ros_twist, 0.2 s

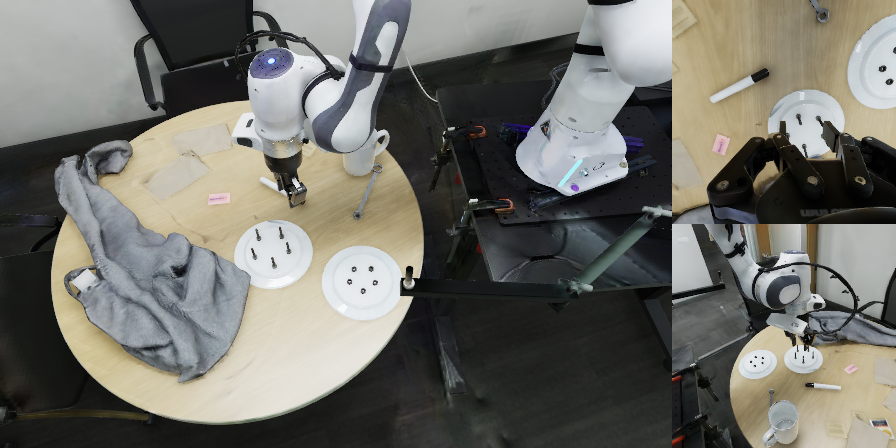R 559 -47 154, 2 -1 -100, -37 93 -1, 51. Camera 546 524 925, -9 -53 -85, -99 16 0

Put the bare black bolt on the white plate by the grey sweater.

twist: {linear: {x: -0.034, y: -0.018, z: 0.035}, angular: {x: 0.00, y: -0.01, z: 0.00}}
gripper: {position: 0.050}
